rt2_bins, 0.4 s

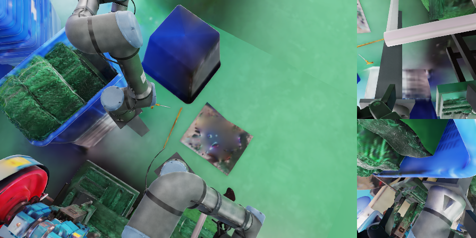R -164 -476 869, 72 41 -55, -68 55 -48, 87. L 46 529 790, 21 -51 -83, 97 24 9, 88. Camera -30 224 1959, -14 -16 -98, -76 64 0

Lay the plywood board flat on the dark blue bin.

0 63 162 69 159 148 58 1 65 143 67 113 153 194 0
